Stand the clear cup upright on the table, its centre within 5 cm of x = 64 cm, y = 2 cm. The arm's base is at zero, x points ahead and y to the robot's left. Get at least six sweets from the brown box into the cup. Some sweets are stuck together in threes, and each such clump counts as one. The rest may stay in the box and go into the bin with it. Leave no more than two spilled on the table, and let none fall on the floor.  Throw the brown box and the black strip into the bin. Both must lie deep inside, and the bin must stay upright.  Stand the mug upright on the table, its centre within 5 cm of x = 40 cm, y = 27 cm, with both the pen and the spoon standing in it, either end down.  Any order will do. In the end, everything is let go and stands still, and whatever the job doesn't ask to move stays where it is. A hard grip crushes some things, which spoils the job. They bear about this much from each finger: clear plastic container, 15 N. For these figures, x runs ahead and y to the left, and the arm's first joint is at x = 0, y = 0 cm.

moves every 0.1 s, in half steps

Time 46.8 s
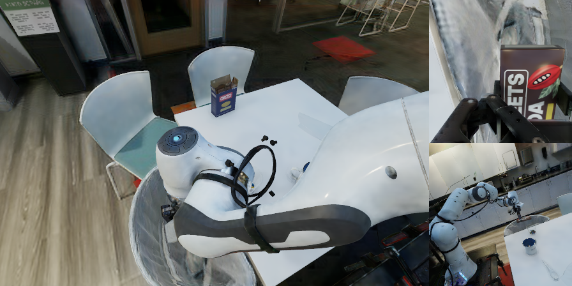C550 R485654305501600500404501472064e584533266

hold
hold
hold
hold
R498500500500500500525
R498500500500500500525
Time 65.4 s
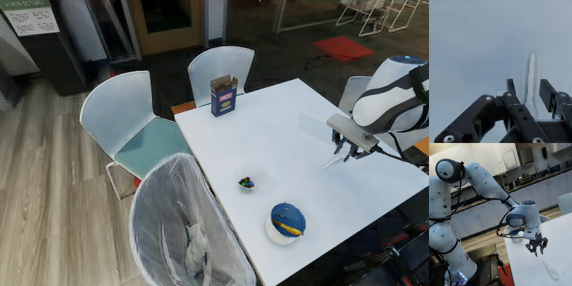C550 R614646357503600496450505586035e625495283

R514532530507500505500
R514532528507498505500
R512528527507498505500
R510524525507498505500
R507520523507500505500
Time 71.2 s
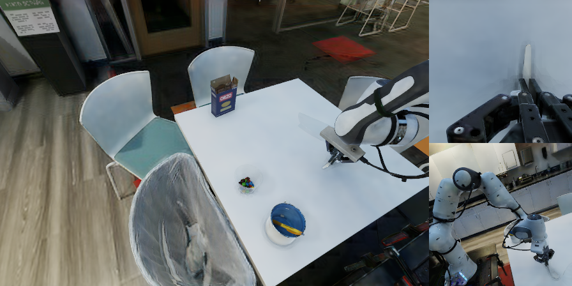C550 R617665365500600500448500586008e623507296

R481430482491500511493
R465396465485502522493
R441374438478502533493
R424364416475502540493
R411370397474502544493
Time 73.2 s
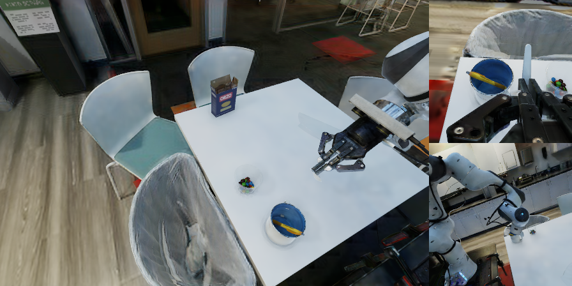C550 R567615322428558463454499589008e642484275

R459452425480502529493
R457458423480502531493
R453460422478504531493
R467472438483502523493
R469486440488502514493
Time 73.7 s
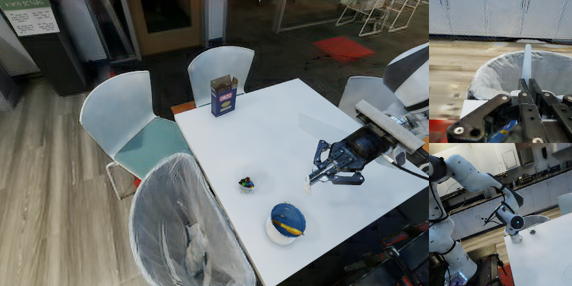C550 R556607309416537459456498590008e641484275

R466496444491500505493
R457508439492500501493
R454518434494498499493
R466544446495498495493
R482568460497500492493
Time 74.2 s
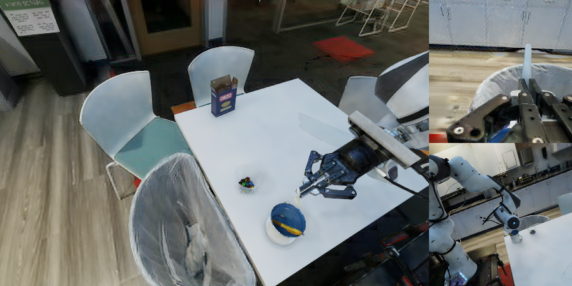C550 R548607301415532459456497590008e639484274

R497588476497500492493
R507596489497500492493
R507602495495500493493
R506602501495500493493
R505596505497500492493
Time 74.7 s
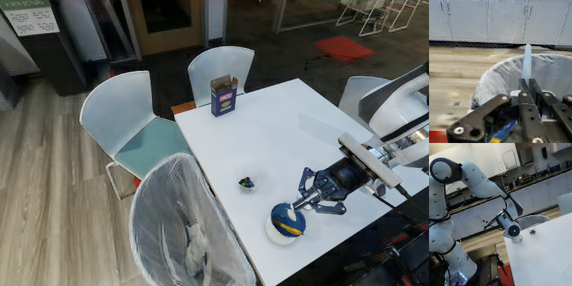C550 R548621298415532459456498590008e633491283

R505588507497500494493
R505576505497500494493
R505556505497500494493
R506548503497500494493
R506542503497500494493
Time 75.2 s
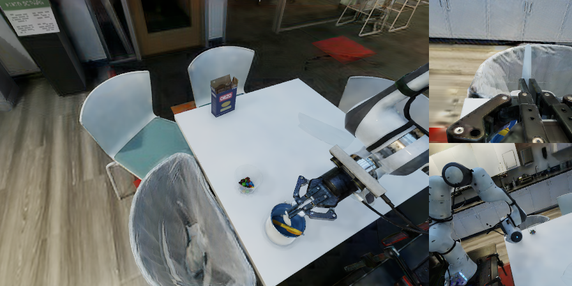C550 R548631299415532459456498590008e629497290

R508538503497500492493
R508538501497500492493
R508538501497500492493
R508538501497500492493
R510538499497500492493
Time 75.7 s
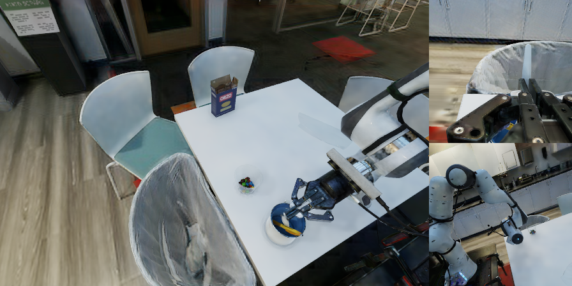C550 R548634299415532459456498590008e628500293

R510534499497500492493
R510528499497500492493
R508522499497500494493
R508518501497500494493
R508516499497500494493
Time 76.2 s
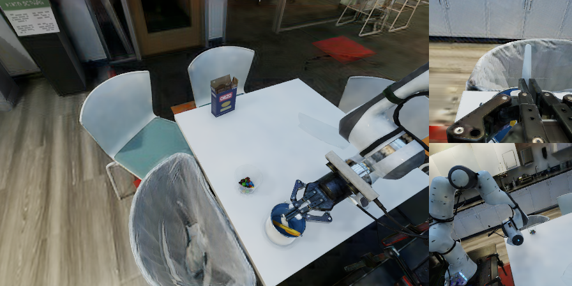C550 R549637299415533459456498590008e627502294

R508516499497500494493
R506512497497498494493
R504506497
hold
R499500496
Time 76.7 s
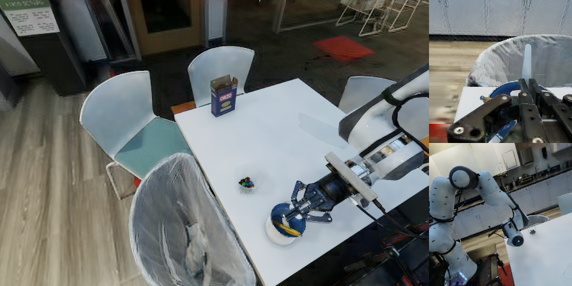C550 R550639300415534459457499590008e627503295

R499500496
R499498496
R501498496
hold
hold
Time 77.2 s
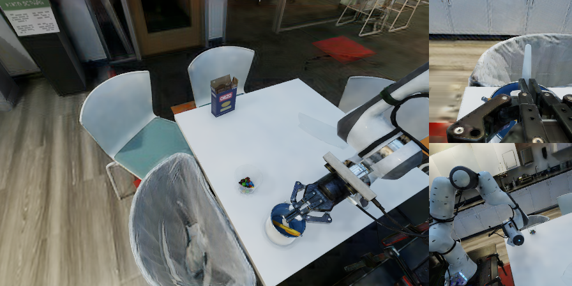C550 R549639299416534458455501590008e627503294

hold
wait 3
R502496500500502500540
R502496500500502500540
R502496500500500500540
R502496500500500500540
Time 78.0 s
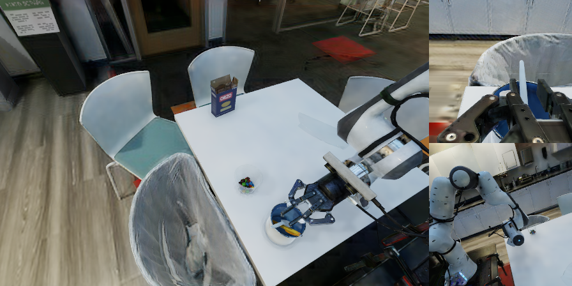C550 R549639299416534458455501590029e627503294

R511486505500500500540
R521478509500500500540
R544454528500502500540
R563434544500502502531
R546436566498504502521
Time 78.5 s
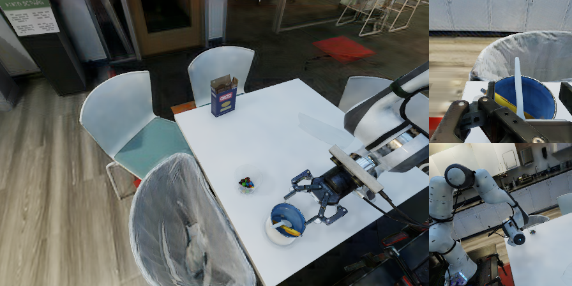C550 R554636302417536458455501589077e629500293

R519444580499506504512
R494460586497506506500
R484476559497502506500
R474494562497500506500
R472508571495500507500
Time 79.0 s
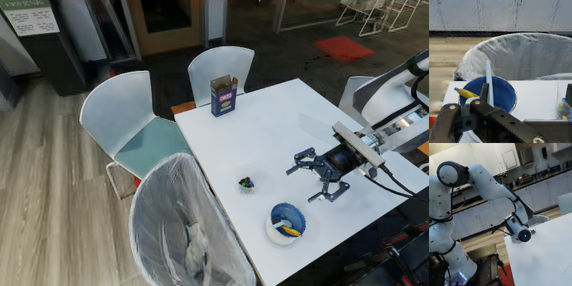C550 R555628317415537462459500591088e633497292

R468518585495500507500
R474522570495500507500
R472528573495500507500
R472534577495500507500
R469534581495500507500
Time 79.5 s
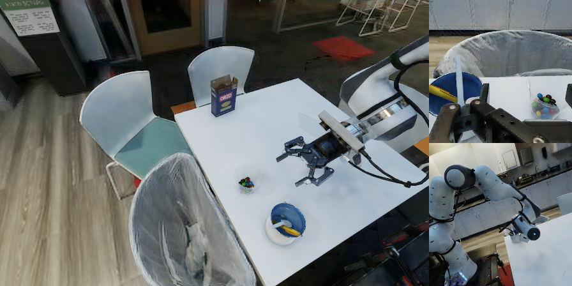C550 R551631331415538464461499592088e631503297

R474532570495500507500
R478538558495500507500
R482542545495498507500
R485542536495498507500
R488540530495498507500
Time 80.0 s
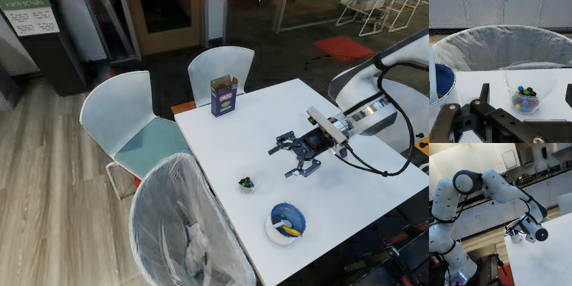C550 R548635339414538465462499593088e629509301

R489536526495498507500
R491530521495498507500
R491526519495498507500
R492524517495498507500
R492524517495498509500
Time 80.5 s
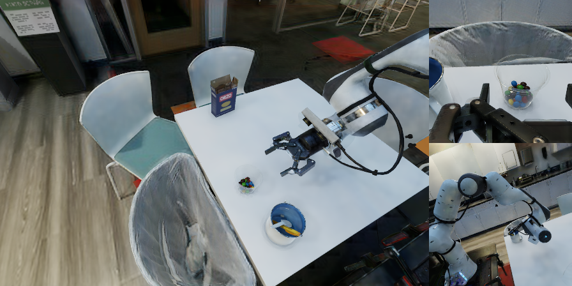C550 R547639343414538466463500593088e628513304

R494522515495498509500
R495520511495498507500
R497516506495498507500
R497512505495498507500
R498508502495498507500
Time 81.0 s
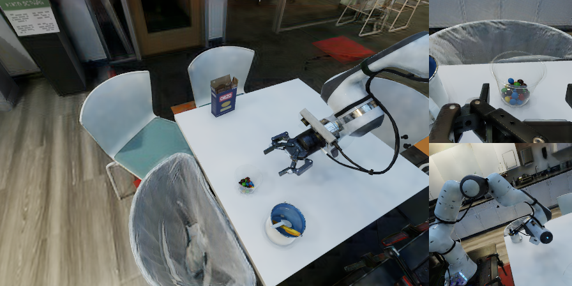C550 R546641345414538466463500593088e628516306

R498508502495498507500
R498508500495496507500
R498510502497498506500
R500508502
R498506502
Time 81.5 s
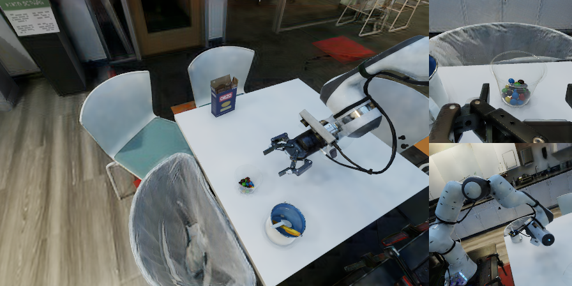C550 R546642345413535465463501593088e628518307

hold
R496496499
R497494496
R499496496
R502496498
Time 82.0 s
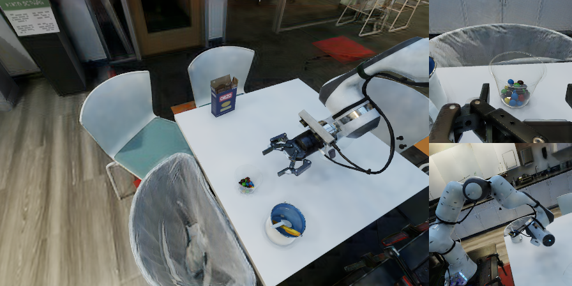C550 R546642345413534464462501593088e628519308

R502498498
R502498498
R502498498
R504498497
R504498497
R504498497
R502498498
hold
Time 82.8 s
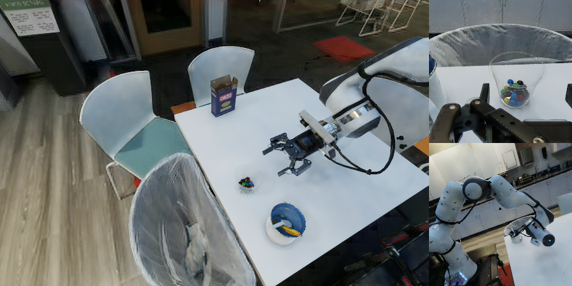C550 R546642345413534464462500593088e628519308

hold
hold
hold
hold
hold
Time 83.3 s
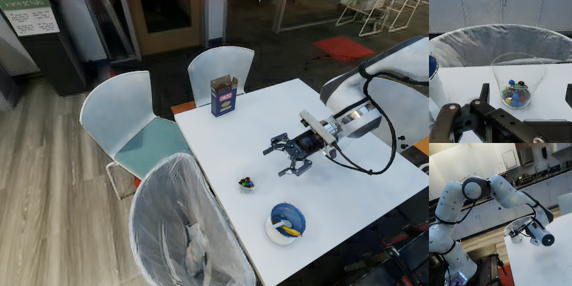C550 R546642345413534464462501593088e628518307

hold
hold
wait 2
R498510502
R498520500
R492548499
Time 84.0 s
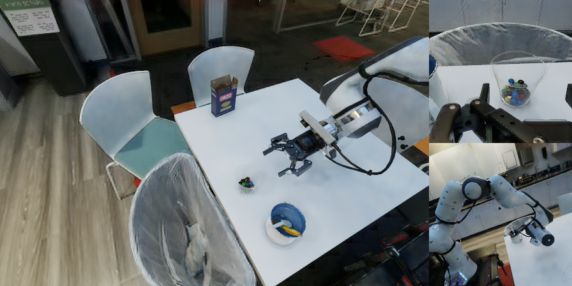C550 R546642345413535465462500593088e628519308

R487576496
R475592493
R461600495
R449588497
R441574498
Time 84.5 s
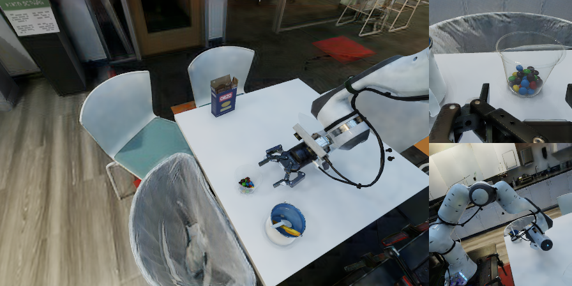C550 R543655341413535464462501593088e625527310

R437554497
R435538497
R437528497
R443522496
R451520499
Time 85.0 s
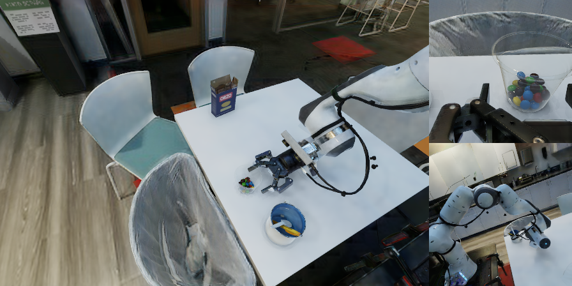C550 R534658338413534464462500592088e622531311

R466520501
R470522504
R474522504
R472522504
R470522502
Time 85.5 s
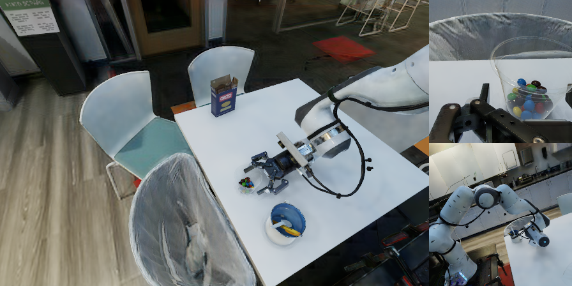C550 R530658337413534464462500592088e620532310

R468520500
R470520502
R474520504
R480520505
R485520508
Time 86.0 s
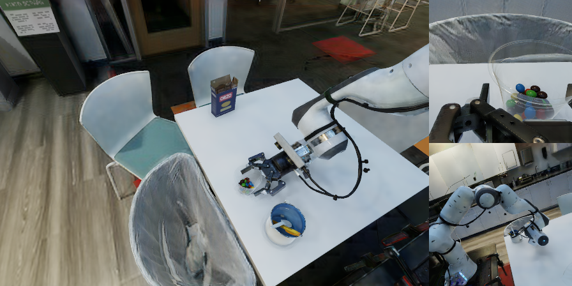C550 R528658336413534464461499592088e619532310

R487520508
R487520508
R487520508
R489520506
R491516505
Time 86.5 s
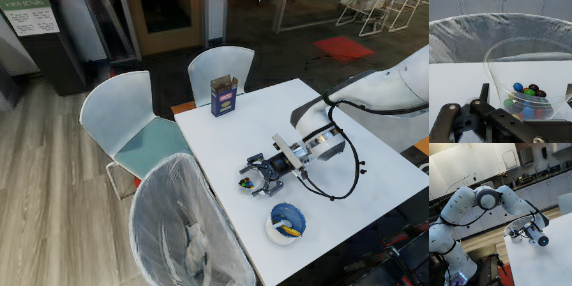C550 R527660336413534465462499593088e619534310

R497510505
R499502504
R500496502
R502494502
R504494497
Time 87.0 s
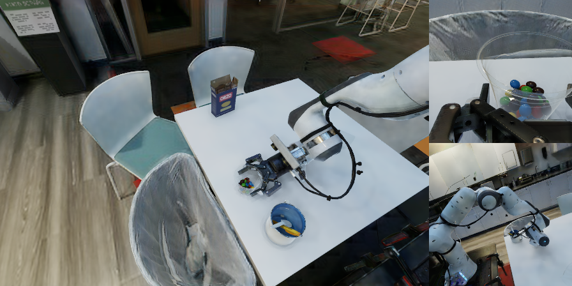C550 R526661337413535465463500593088e618536310

R504494497
R503494495
R503494495
R503494495
R503494495
R503494495
R503494495
R503494495
R503494495
R501494496
R502496498
hold
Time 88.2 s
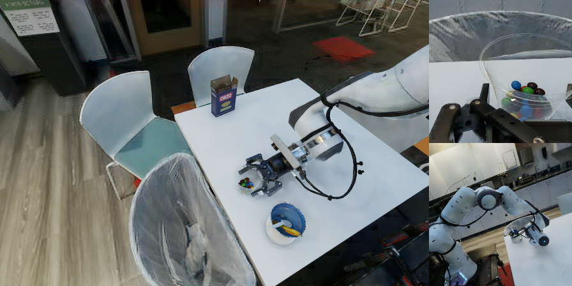C550 R526661337413534465463501593088e618535309

hold
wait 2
R500500500500500500494
R500500500500500500494
R500498500500500500495
hold
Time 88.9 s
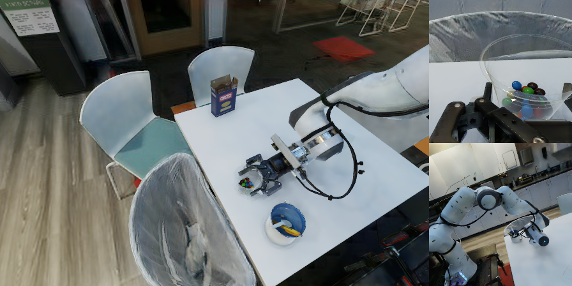C550 R526661337413534465463501593082e618535309

R500492500
R500488500
R500470500
R500454500
R523440517
R545432534
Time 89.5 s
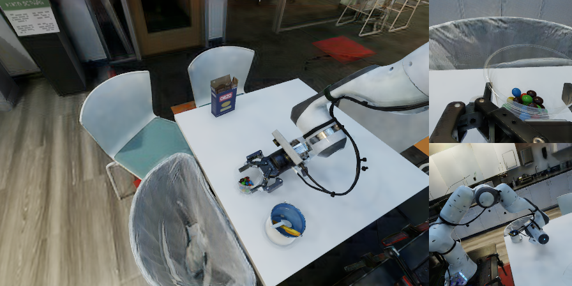C550 R527655338413534465463500593082e619531309

R567444549
R581460559
R583474561
R563488544
R558494540
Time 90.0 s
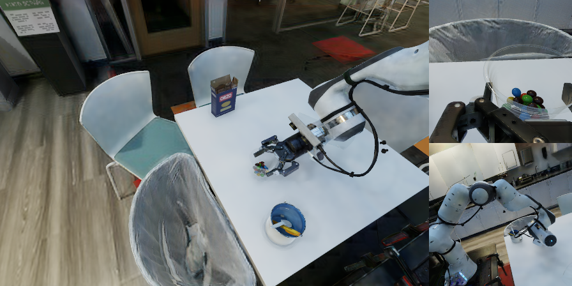C550 R541648349412534466464500593082e626526310

R556498543
R562498554
R549498550
R552498557
R555504559
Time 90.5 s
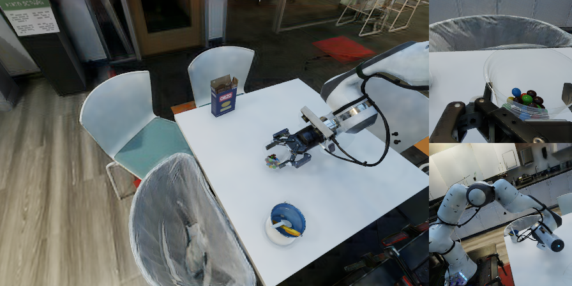C550 R551647356413535466464500593082e630526312

R560508564
R548512556
R550516558
R553520561
R560524566
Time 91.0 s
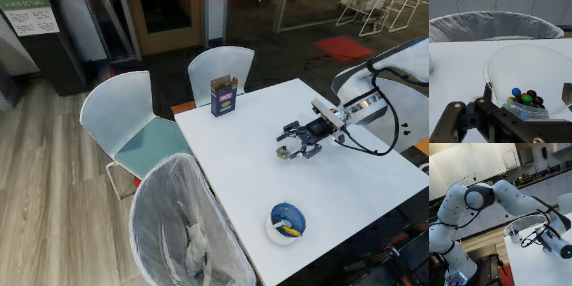C550 R564646366413535466464500593082e636528315

R547522558
R551526560
R551530560
R553534561
R539530551
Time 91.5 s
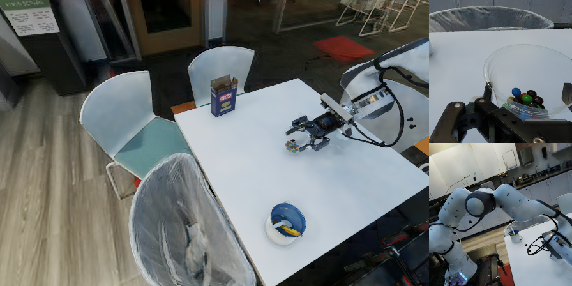C550 R575648375412535466464500593082e641534319

R530538542
R521544535
R516548530
R512544525
R507542519
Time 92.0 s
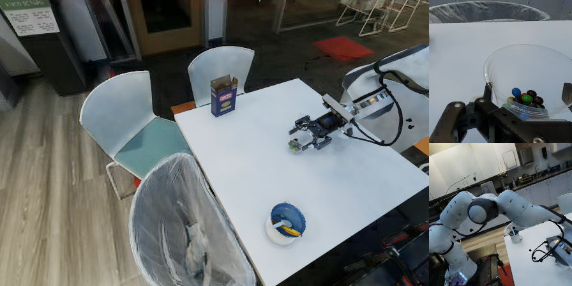C550 R580652380412535466464500593082e644541321

R502538514
R500536512
R497536510
R497536510
R497536508
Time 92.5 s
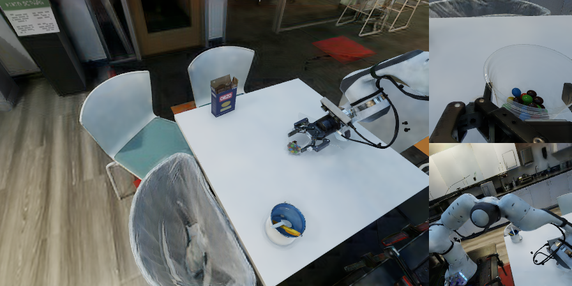C550 R580656380413535466464500593082e644545322

R499530508
R499524508
R499518508
R499516510
R497512510
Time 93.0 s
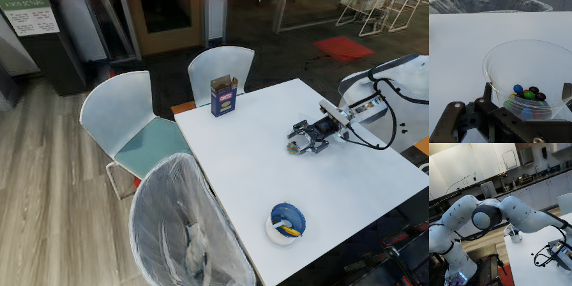C550 R580659380413535465463501593082e644547322

R497508508
R495504507
R497500505
R498498502
R498496500
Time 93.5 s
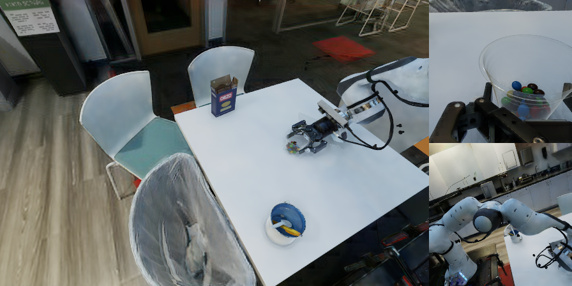C550 R580660382413534465462501593082e645550322

R500496498
R500498498
R501498496
R501498496
R501498496
R501498496
hold
R501498496
R501498496
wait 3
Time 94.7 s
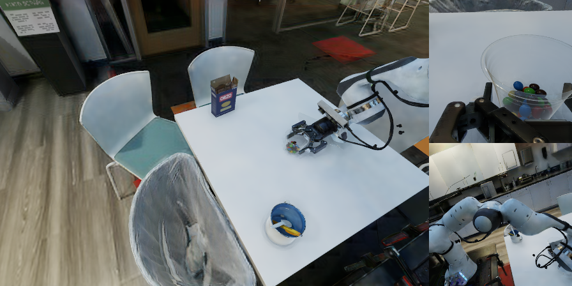C550 R580660381413534464462501593082e645550322

R500496500
hold
hold
hold
hold
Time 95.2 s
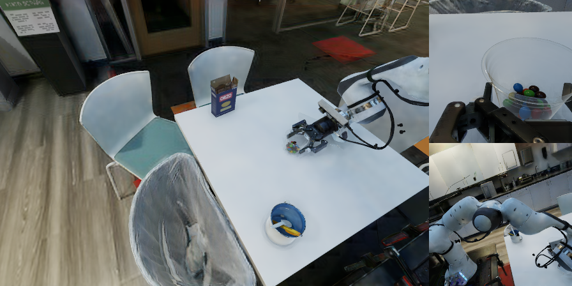C550 R580660381413534465463501593082e645550322

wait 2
R500502502502498500506
R500502502502498500506
R513500506502498500505
R524498513
R550494523
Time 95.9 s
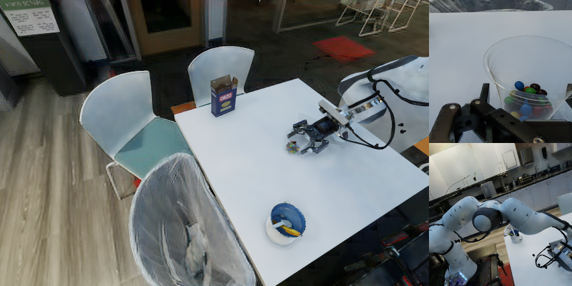C550 R580660381413535464462501593088e645549322

R573490534
R578488538
R580458537
R576430536
R563398532
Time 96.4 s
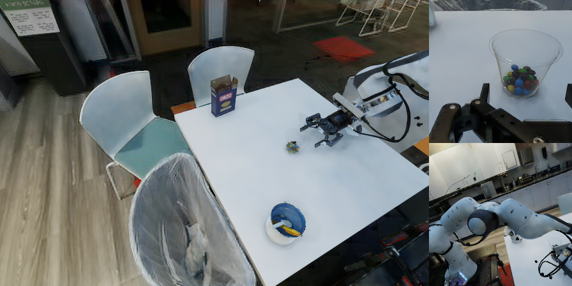C550 R595654387413535465463499593088e652548323

R552372527
R531398518
R515436504
R503474494
R498498486494500499500
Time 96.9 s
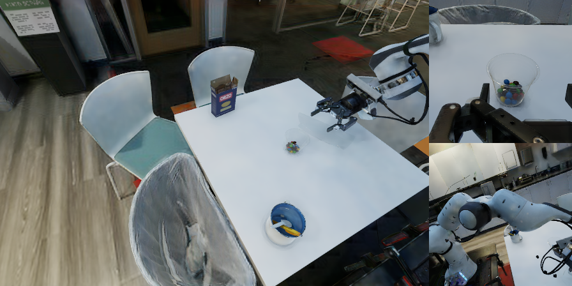C550 R601639391413535465462498592088e655540322

R496506488494500501500
R497504490
R495500497
hold
R498500502
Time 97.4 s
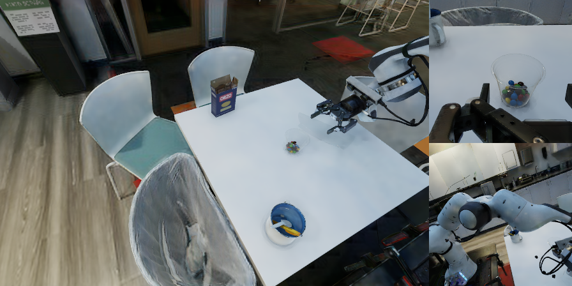C550 R601639389413534464462500592088e654539322

R499500504
R501500504
R501500506
R501500506
R501500506
R501500506
R501500504
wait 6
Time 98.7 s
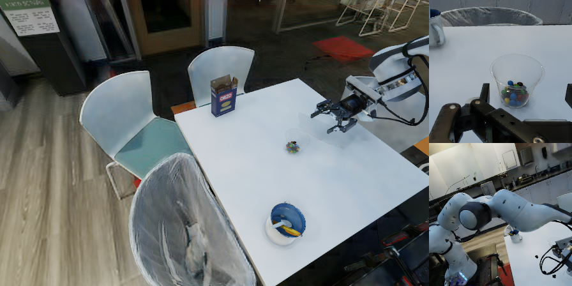C550 R601639390413534464462500592088e654540322

hold
hold
hold
hold
hold
